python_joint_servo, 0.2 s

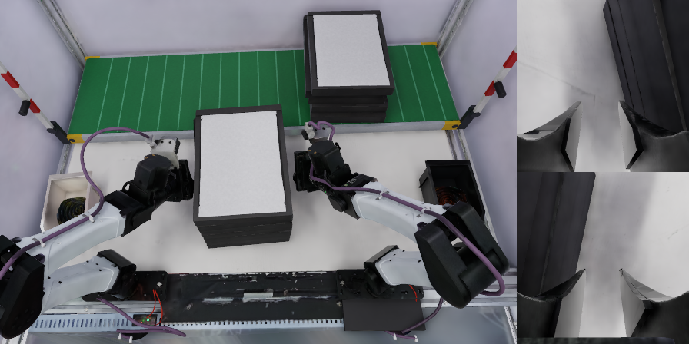R joints 33 72 29 2 6 18, 273 -136 70, 69 33 -65, 29 -94 -17, 36. L joints -31 62 22 -2 -11 -22, 253 173 69, 73 -23 -65, -15 -97 17, 38. Camera -177 -51 953, 46 3 -89, 0 -100 -4
right.servo_j([0.569, 1.255, 0.498, 0.041, 0.106, 0.308])
right.gripper.move(0.036)
left.servo_j([-0.545, 1.074, 0.391, -0.029, -0.193, -0.377])
left.gripper.move(0.038)

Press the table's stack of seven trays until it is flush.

right.servo_j([0.446, 1.526, 0.686, 0.308, -0.009, 0.186])
right.gripper.move(0.038)
left.servo_j([-0.379, 1.362, 0.546, 0.305, -0.043, -0.205])
